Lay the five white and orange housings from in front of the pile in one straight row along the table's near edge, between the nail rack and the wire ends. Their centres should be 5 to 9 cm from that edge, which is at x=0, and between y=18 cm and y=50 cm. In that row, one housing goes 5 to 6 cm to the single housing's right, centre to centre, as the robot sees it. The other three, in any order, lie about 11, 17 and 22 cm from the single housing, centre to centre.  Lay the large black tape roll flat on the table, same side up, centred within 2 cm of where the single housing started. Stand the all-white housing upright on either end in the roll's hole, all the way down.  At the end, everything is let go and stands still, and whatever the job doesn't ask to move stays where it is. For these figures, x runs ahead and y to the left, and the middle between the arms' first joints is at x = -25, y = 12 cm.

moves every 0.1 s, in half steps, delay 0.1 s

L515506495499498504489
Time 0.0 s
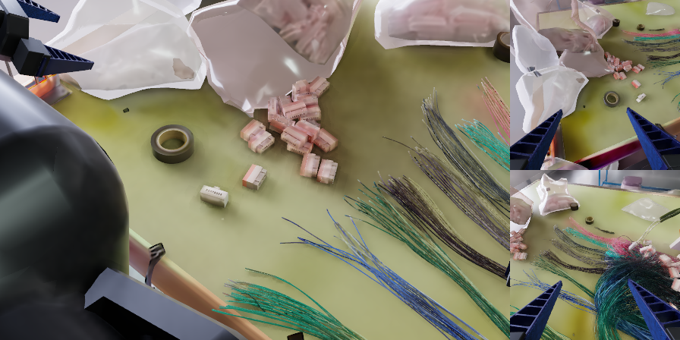C549 R573623333533557576592500461104e523596225 L443625413570558543553499415104e351599340

L532512488496494505488
L560518474492490510481
L573524468488486517487
L600526456481482523482
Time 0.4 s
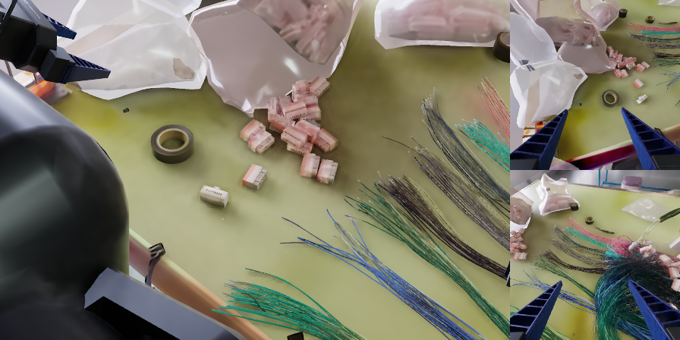C549 R573623333533557576592500461104e523596225 L451630410559567545561499421082e364606348

L612534452475474529488
L622534449470472530482
L619536450466470531487
L616540454464468530481e641376674
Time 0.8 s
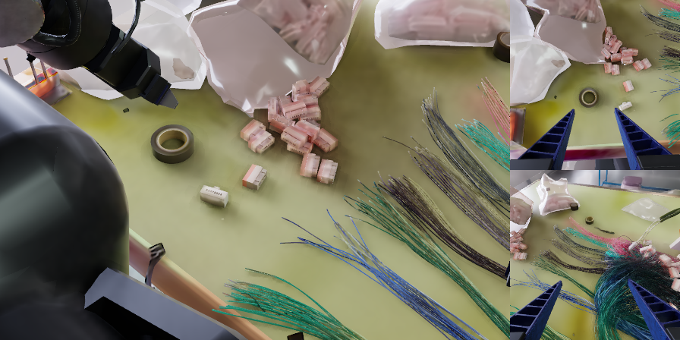C549 R573623333533557576592500461104e523596225 L474637399537585537576496435059e397609368

L602552470466464537487e653384619
L589554482472468531482e643426546
L574552488481476519488
L539548492488486511493
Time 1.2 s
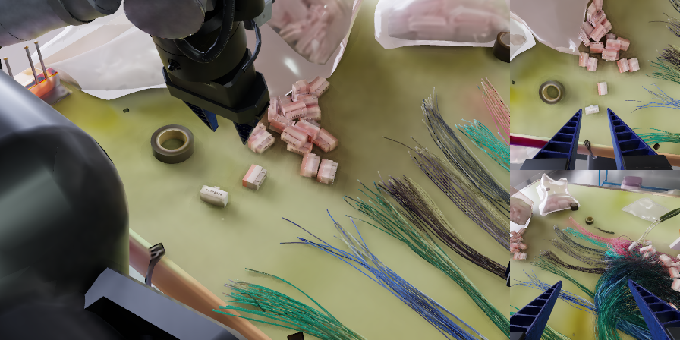C549 R573623333533557576592500461104e523596225 L492648393513596523588499453036e420596384

L520540498492492506500
L505522504497496503500e507484511
L502506501e501482515
L501498504
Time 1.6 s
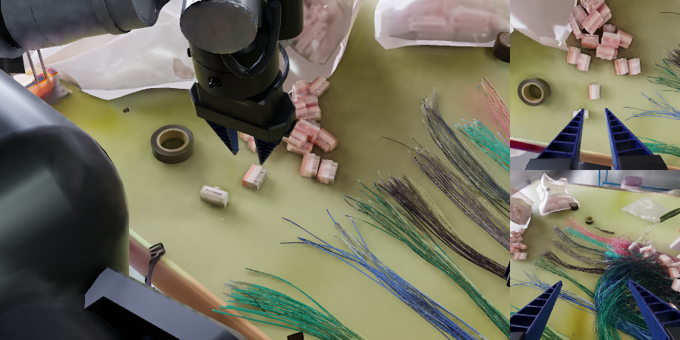C549 R573623333533557576592500461104e523596225 L495653393510597520590500456035e426594383

hold
hold
hold
L501514503
L502530505
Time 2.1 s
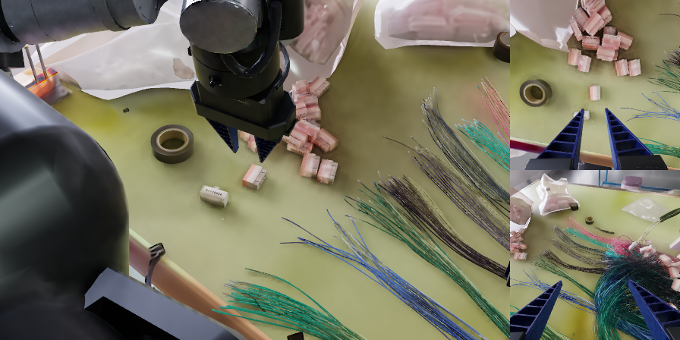C549 R573623333533557576592500461104e523596225 L495654393510597521590500456035e426593383

L502542505
L503546503e499498502
L502544505e501496504
L500540513
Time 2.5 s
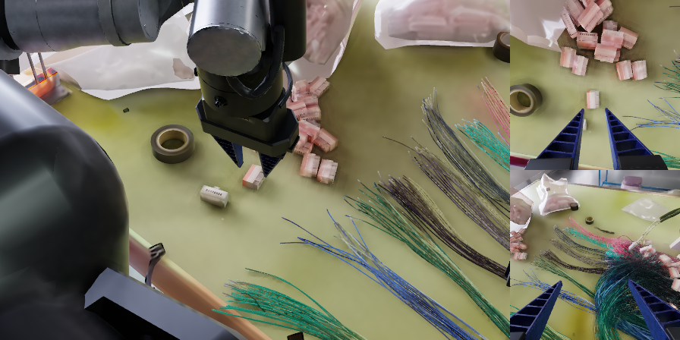C549 R573623333533557576592500461104e523596225 L496662394510597520590500456035e426594383

L499530508
L499522502
L500514500
L500508500
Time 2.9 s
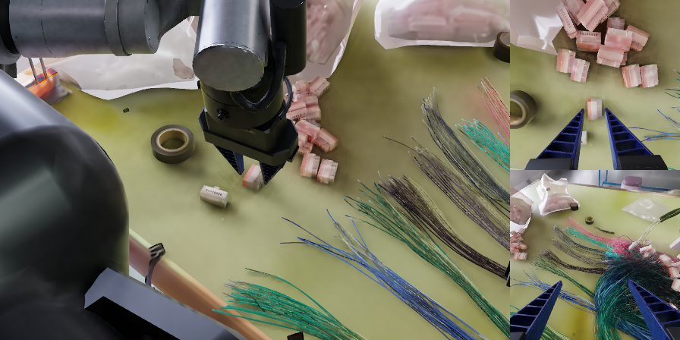C549 R573623333533557576592500461104e523596225 L496667395510597521590500456035e426594382

L500504500500502500465
L500502500500502500465
L498502499500500500480
L498502499500500500482
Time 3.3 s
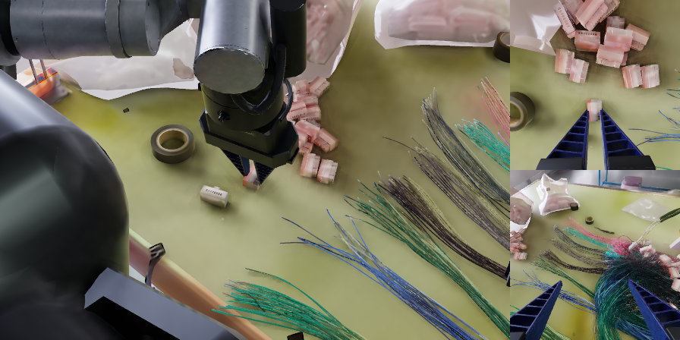C549 R573623333533557576592500461104e523596225 L496667395510597520590500456019e426594382

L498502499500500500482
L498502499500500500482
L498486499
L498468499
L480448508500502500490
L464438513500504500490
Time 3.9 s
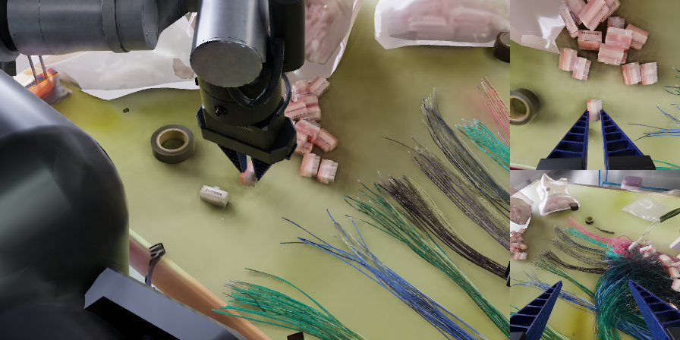C549 R573623333533557576592500461104e523596225 L494662395510598520589500455019e422593384

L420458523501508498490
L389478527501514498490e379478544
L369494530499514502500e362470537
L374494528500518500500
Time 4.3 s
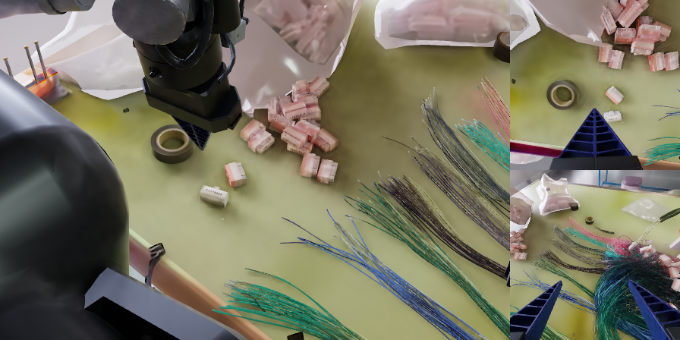C549 R573623333533557576592500461104e523596225 L474656401511598519586500448000e405590391

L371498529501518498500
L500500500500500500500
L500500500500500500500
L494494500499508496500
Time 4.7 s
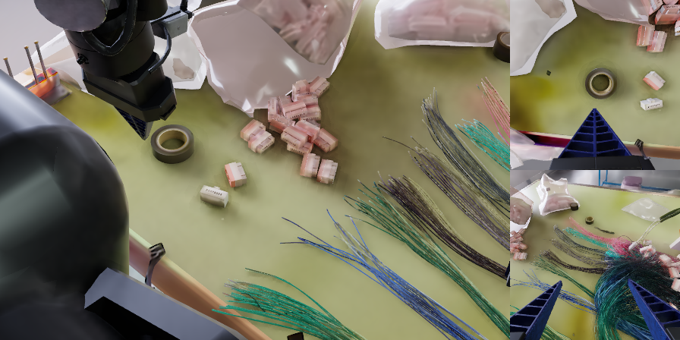C549 R573623333533557576592500461104e523596225 L465656402514597517582498442000e390586393

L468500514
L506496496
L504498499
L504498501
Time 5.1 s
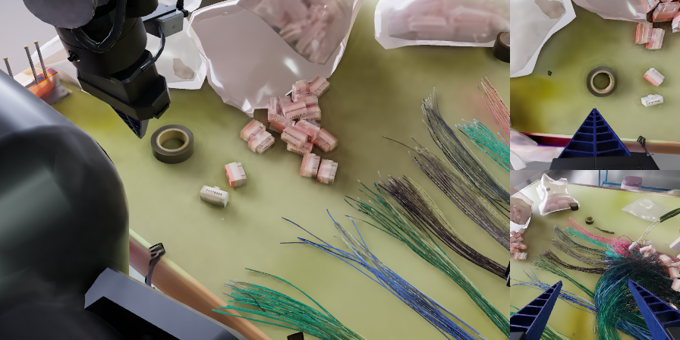C549 R573623333533557576592500461104e523596225 L460656404513598518582500443000e389585393

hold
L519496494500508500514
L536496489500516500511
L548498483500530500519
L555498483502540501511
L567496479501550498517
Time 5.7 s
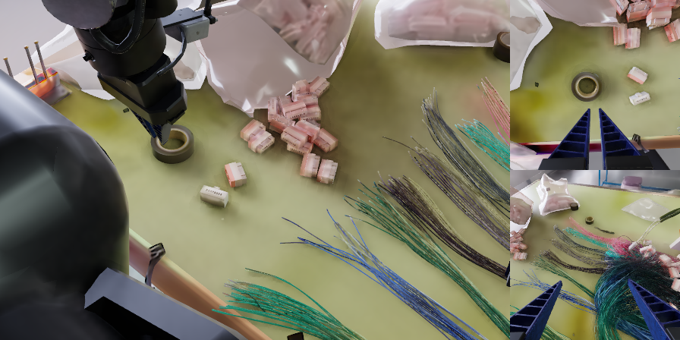C549 R573623333533557576592500461104e523596225 L469656401516597515568500427021e396586393

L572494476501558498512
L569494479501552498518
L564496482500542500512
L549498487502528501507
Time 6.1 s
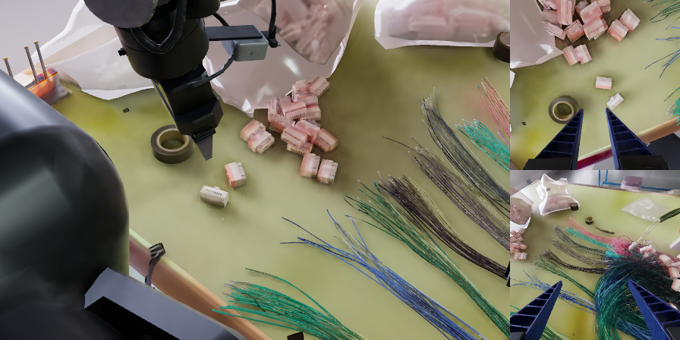C549 R573623333533557576592500461104e523596225 L483655396522597508536499407043e405585394

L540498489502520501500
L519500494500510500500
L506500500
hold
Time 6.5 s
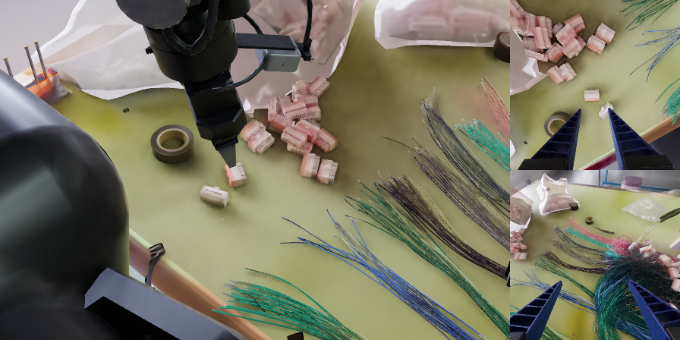C549 R573623333533557576592500461104e523596225 L488655395523597506528500404044e411585394

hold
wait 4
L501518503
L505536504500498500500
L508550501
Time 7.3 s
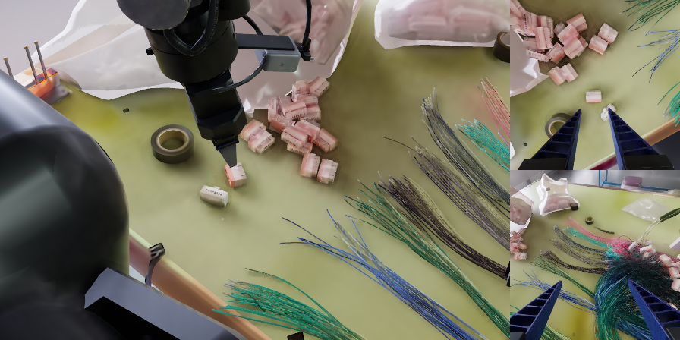C549 R573623333533557576592500461104e523596225 L489658396523597507529500404044e411586393

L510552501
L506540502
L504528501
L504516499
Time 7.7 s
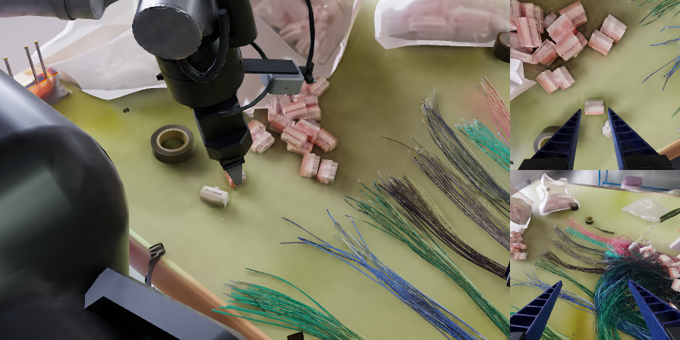C549 R573623333533557576592500461104e523596225 L490666396523597507529500404044e413589391

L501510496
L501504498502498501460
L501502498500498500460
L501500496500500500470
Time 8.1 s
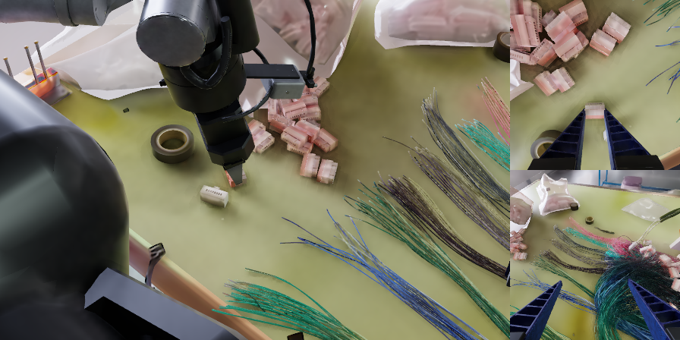C549 R573623333533557576592500461104e523596225 L490667397522597507530500405028e413589390

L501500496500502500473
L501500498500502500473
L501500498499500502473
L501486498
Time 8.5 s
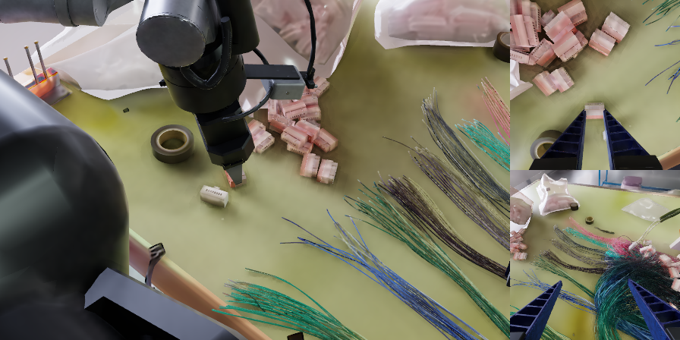C549 R573623333533557576592500461104e523596225 L490667396522597507530500404028e413589391

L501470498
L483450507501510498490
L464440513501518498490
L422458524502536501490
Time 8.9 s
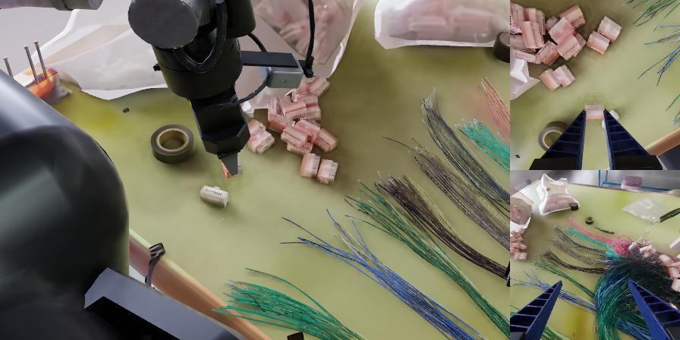C549 R573623333533557576592500461104e523596225 L487658397522597505524500403028e407585393

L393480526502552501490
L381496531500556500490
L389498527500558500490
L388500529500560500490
